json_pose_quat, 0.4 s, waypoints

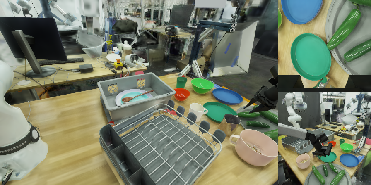R 445 -160 120, 44 -3 -90, -86 -30 -41, 26. Camera 216 538 535, 75 -36 -55, -42 -91 2
{"arm": {"position": [0.445, -0.160, 0.120], "rotation": [0.121, -0.784, 0.579, -0.191], "gripper": 0.026}}

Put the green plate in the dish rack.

{"arm": {"position": [0.454, -0.156, 0.080], "rotation": [0.141, -0.722, 0.666, -0.124], "gripper": 0.027}}
